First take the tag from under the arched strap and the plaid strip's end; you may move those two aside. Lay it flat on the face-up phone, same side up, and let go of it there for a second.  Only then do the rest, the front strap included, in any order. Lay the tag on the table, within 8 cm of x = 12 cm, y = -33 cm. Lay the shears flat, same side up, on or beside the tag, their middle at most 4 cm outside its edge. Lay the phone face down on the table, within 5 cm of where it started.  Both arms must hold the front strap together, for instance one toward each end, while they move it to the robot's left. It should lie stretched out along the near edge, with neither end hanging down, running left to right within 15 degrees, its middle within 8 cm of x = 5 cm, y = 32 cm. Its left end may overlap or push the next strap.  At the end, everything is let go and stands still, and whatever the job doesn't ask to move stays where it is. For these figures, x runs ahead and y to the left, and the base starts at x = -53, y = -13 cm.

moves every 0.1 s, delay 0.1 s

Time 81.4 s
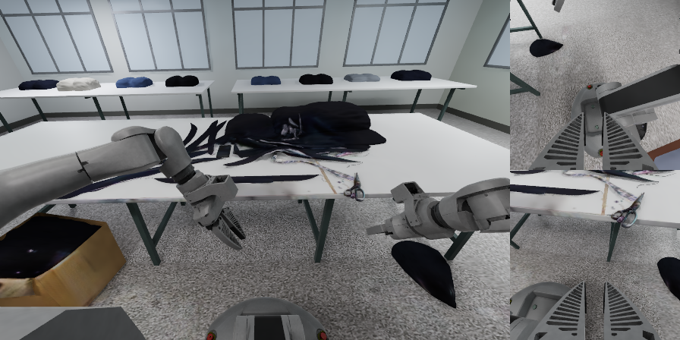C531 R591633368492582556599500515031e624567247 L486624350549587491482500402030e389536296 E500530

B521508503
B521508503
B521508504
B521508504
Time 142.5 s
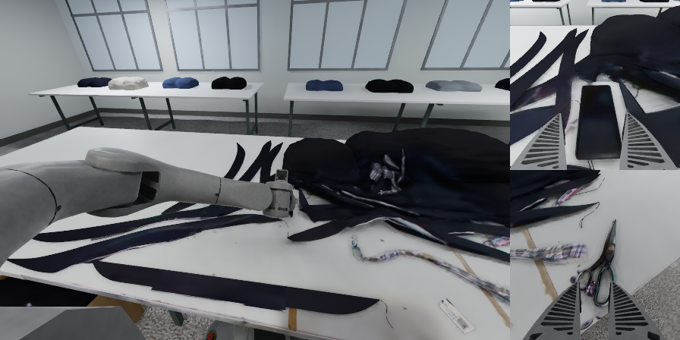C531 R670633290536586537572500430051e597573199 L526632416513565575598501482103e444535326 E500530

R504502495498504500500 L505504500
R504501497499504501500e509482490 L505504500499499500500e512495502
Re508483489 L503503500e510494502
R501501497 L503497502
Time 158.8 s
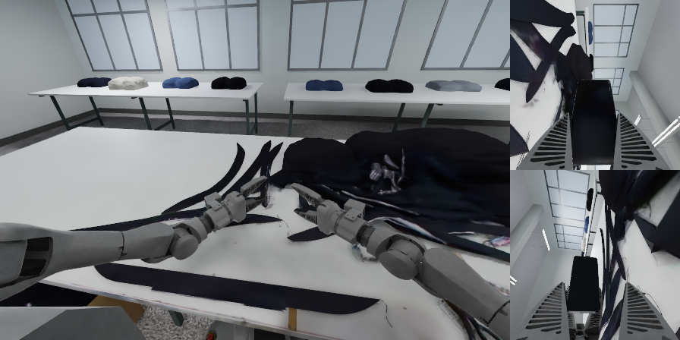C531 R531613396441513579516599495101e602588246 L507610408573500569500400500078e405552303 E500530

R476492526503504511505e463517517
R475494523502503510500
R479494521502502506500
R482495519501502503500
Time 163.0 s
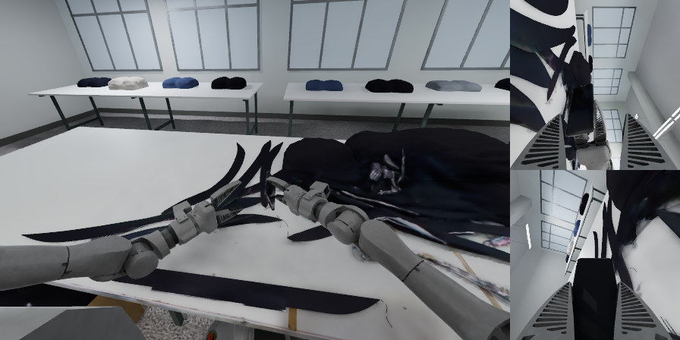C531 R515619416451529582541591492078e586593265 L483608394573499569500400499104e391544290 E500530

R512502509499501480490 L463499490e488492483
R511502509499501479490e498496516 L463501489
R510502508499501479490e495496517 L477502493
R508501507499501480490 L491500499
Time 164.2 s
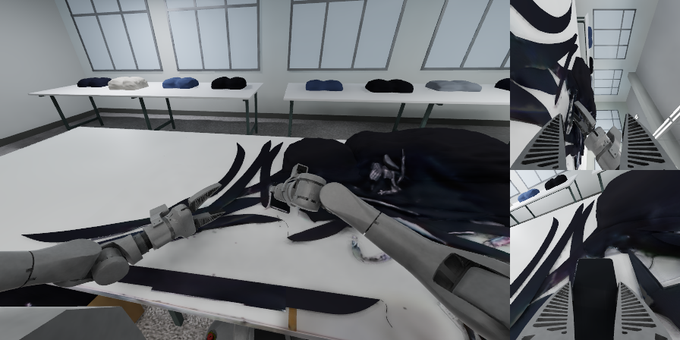C531 R526631421495564577594528483077e578587286 L469608390573500569500400500104e387540285 E500530

R507506509498501481490
R505514505497501482490
R496516497497500490490
R499510500499500497490
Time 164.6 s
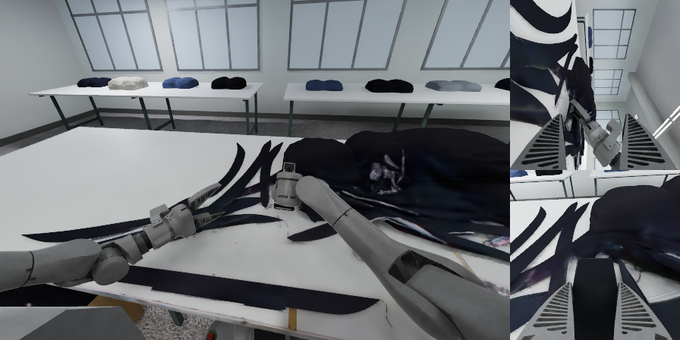C531 R529634424512565575598503482077e562587289 L469608390573500569500400500104e387540285 E500530

R506508504
R505508505e485502494
R505505505e481502493
R499510499
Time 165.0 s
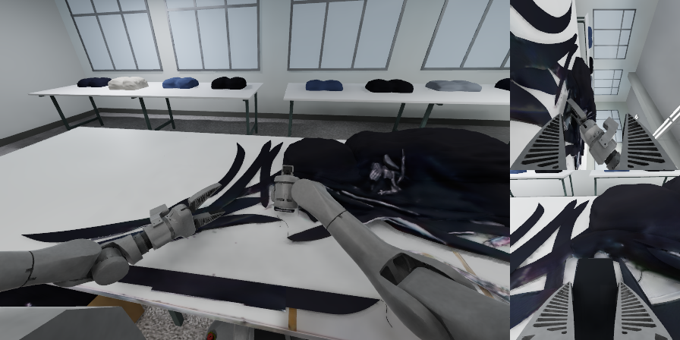C531 R530637426513564575598501482077e558587288 L469608390573500569500400500104e387540285 E500530

R501509500
R506505503501501498490
R506504504e488500497
R504502504e485500496
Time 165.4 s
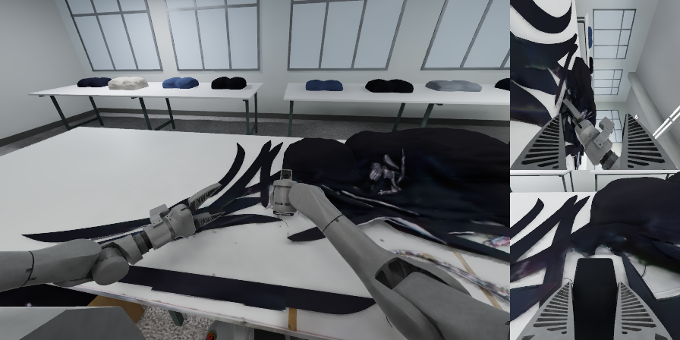C531 R530641426513565575598500482077e555588287 L469608390573500569500400500104e387540285 E500530

R501503499
hold
R505499501
R506498502
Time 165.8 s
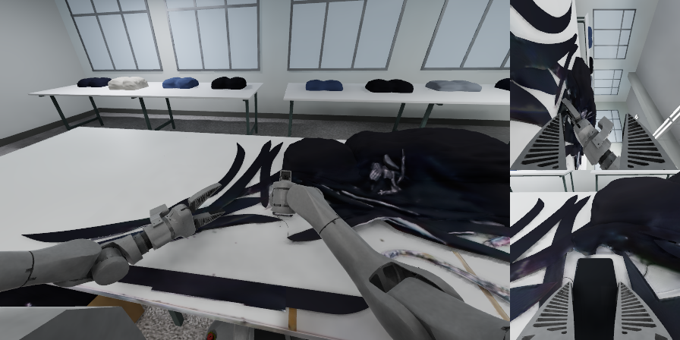C531 R529642426513565575598500483077e552588285 L469608390573500569500400500104e387540285 E500530

R506498502
R504499501
R503499501
R502499501
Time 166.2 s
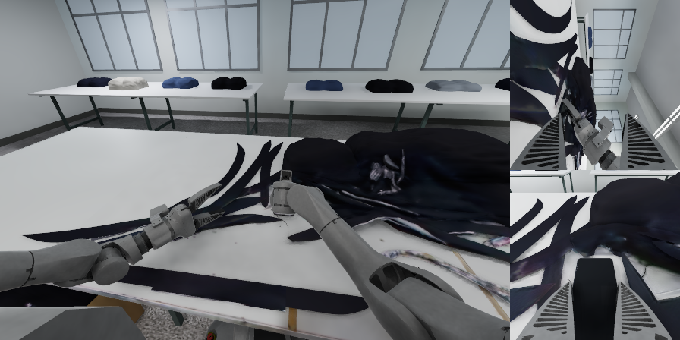C531 R530642426514565575598500482077e552588285 L469608390573500569500400500104e387540285 E500530

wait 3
R501499500500501500518
R501500500500501500518
R499500500500500500514
hold
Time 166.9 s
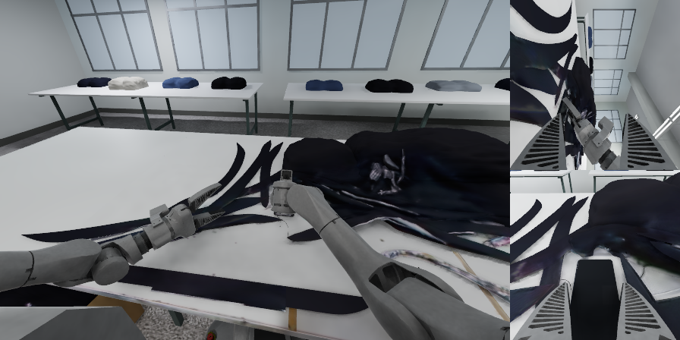C531 R530641426514564575598500481092e551588285 L469608390573500569500400500104e387540285 E500530

hold
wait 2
R499487497
R499474494
R502470489500497501500
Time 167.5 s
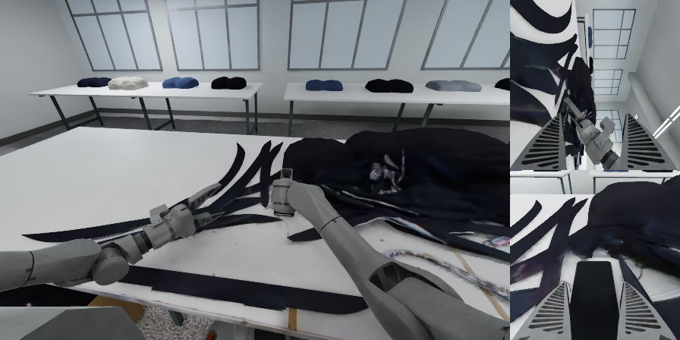C531 R531638426515564575598499481093e551588285 L469608390573500569500400500104e387540285 E500530

R506475484499494501500e498506488
R514478482499492500500e501507486
R509482478499490500500
R512481479499491500500
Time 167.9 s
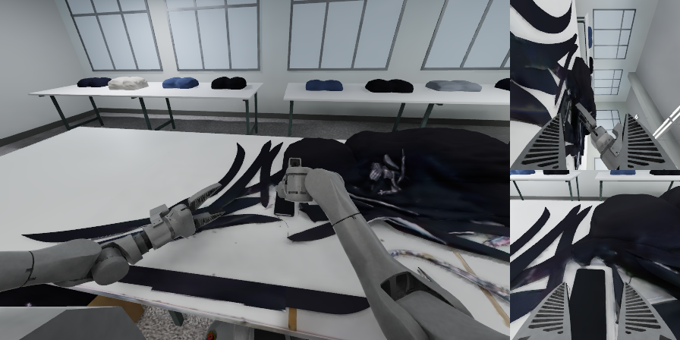C531 R534627422510564576599500487093e552589283 L469608390573500569500400500104e387540285 E500530

R515480480499491500500
R508488488500494500500
R502498495
R498504497e496500498
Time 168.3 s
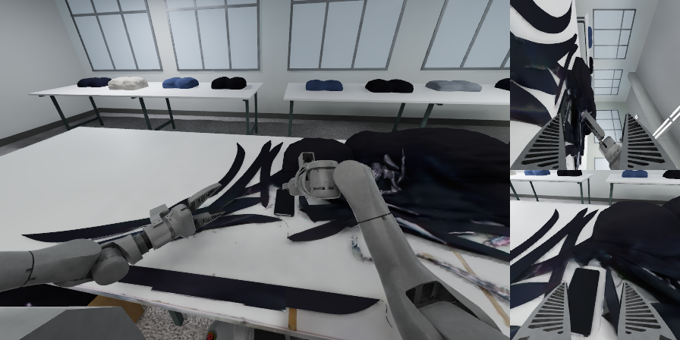C531 R539619416502564577600500498093e558591281 L469608390573500569500400500104e387540285 E500530

R497502498
R498502497
R499501498
R500501499
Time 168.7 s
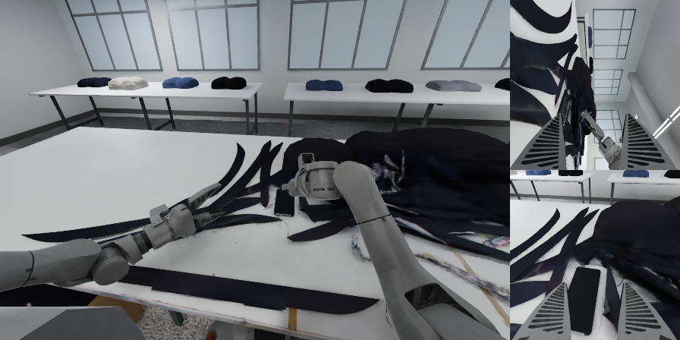C531 R539620415501564577600500499093e558591280 L469608390573500569500400500104e387540285 E500530

R499501499
hold
hold
hold
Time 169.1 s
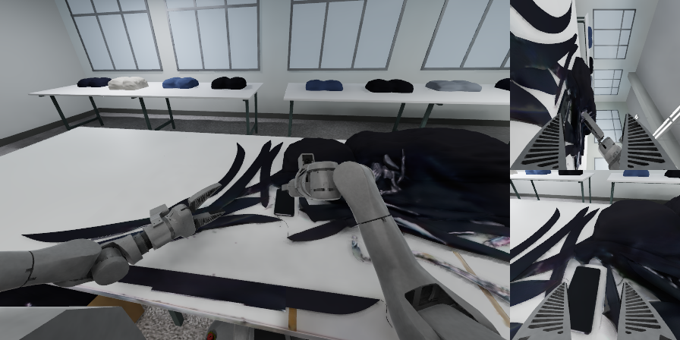C531 R539620415501564577600500499093e558591280 L469608390573500569500400500104e387540285 E500530

hold
hold
hold
hold
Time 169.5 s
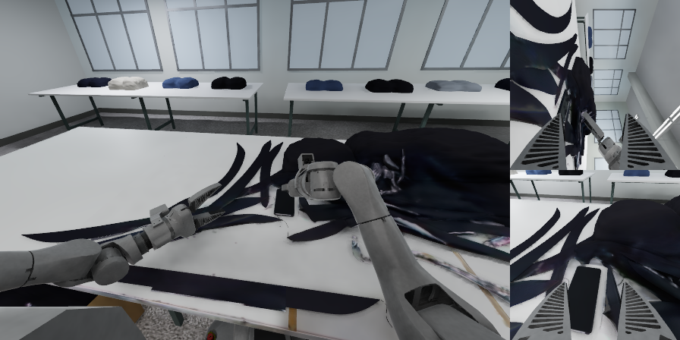C531 R538620415501564577600500499093e558591280 L469608390573500569500400500104e387540285 E500530

hold
hold
hold
hold
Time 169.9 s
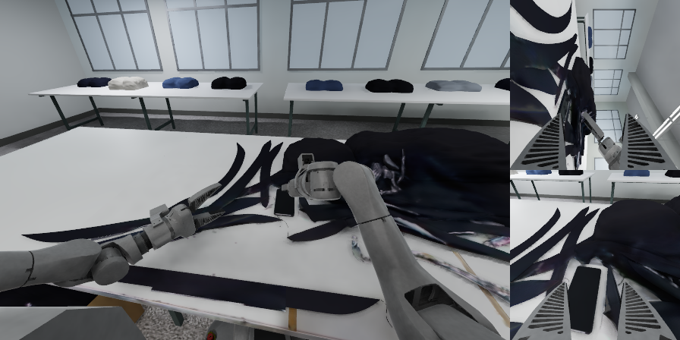C531 R538620415501564577600500499093e558591280 L469608390573500569500400500104e387540285 E500530

done
